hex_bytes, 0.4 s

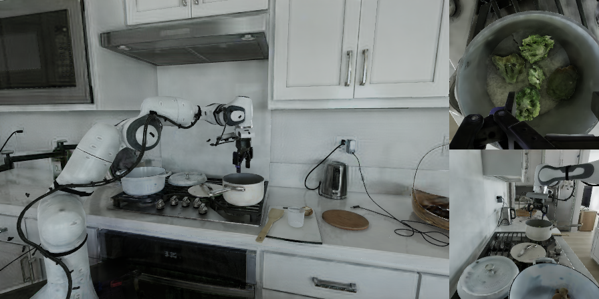R 88 283 1097, 0 100 7, 58 -5 81, 80. Camera 476, 0 16 99, 100 1 0

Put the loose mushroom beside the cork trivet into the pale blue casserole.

5FD7EA7FF73D6CF4CB136
